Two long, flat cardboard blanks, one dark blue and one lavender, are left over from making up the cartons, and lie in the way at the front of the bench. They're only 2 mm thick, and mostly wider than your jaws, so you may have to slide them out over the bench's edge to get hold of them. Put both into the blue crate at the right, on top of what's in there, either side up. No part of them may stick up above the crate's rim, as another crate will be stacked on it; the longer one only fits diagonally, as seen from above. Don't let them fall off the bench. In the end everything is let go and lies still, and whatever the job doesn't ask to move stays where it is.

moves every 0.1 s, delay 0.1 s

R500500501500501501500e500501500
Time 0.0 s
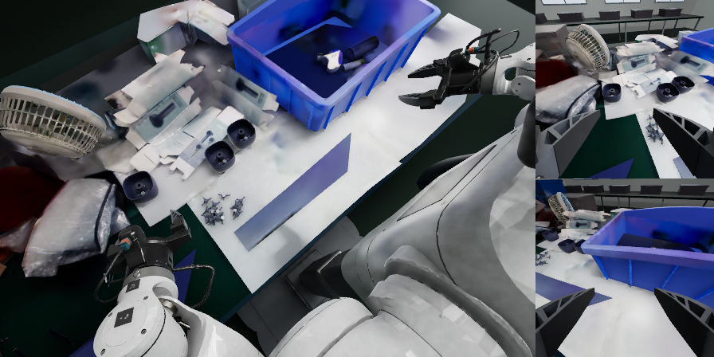C567 R594633379429558539549502587089e665564286 L436632284465559573590501543090e525619201

R498502503499504502500e499504499
R497505507498508504500e499509499
R494507509496511506500e498514499
R493511510495514507500e497518498
R491514510493516508500e496521498
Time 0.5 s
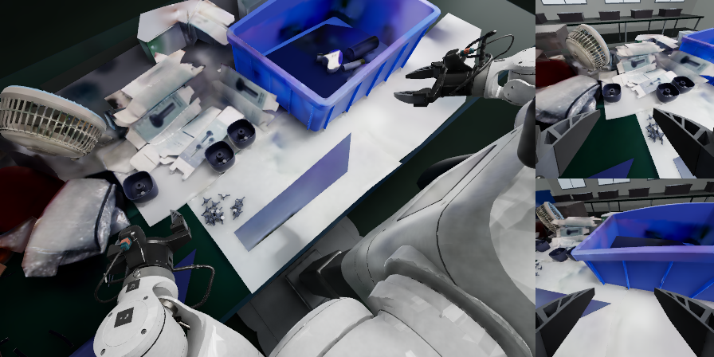C567 R592636383432555548562510577089e664569286 L436632284465559573590501543090e525619201

R488519507490517509500e494525499
R485524505489518509500e493528500
R481529500486517508500e491530501
R475533493483516508500e489531503
R469535487482514507500e487532504
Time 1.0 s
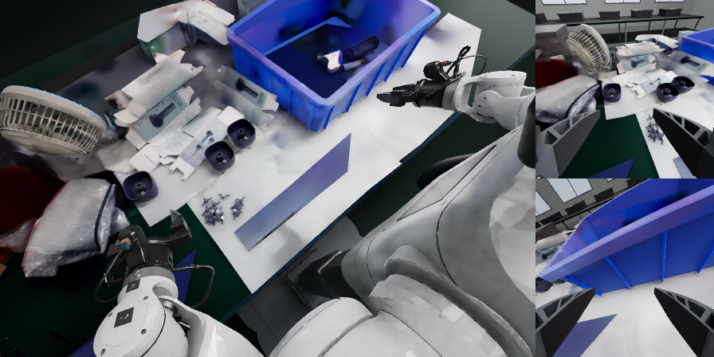C567 R585650385441558556581535548089e660583286 L436632284465559573590501543090e525619201

R462537478480511506500e485533505
R455535471479508505500e483533507
R450532463478504503500e481533509
R446528456478500501500e479532511
R444521451479496501500e478530512
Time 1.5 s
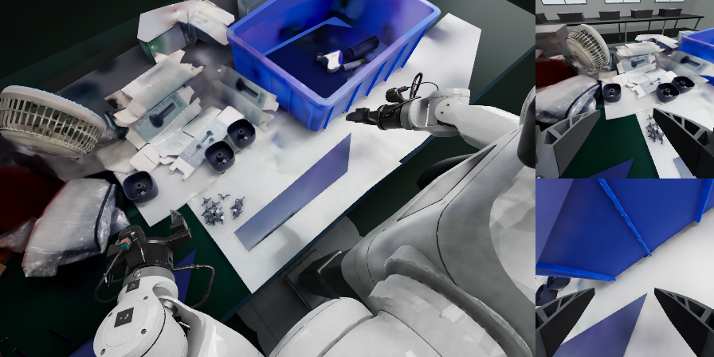C567 R564669369445575538584552519089e652599291 L436632284465559573590501543090e525619201

R444515447481492500500e477527513
R448509446483489499500e477525514
R452503446486487498500e477522515
R458498449489485497500e477520515
R464494452491484497500e478517514
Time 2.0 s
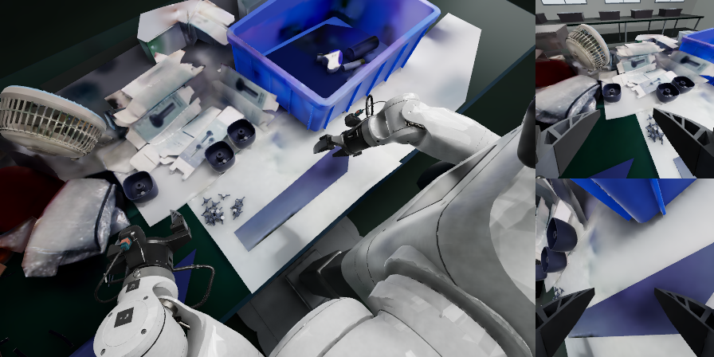C567 R540674342445584503583553519089e641611298 L436632284465559573590501543090e525619201

R470493458493485498500e480514513
R476493463495486498500e482511512
R482493470497487498500e484509511
R486493477499489499500e487507509
R490494484500492499500e491505506
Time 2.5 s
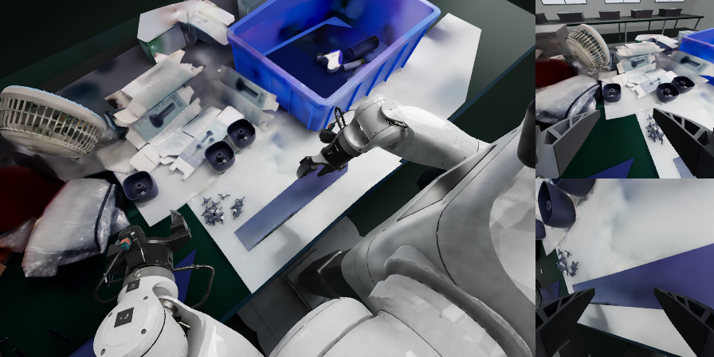C567 R529672325451586484579551533089e633616303 L436632284465559573590501543090e525619201

R494496490500495500500e494503504
R497498496e498501501
hold
hold
hold
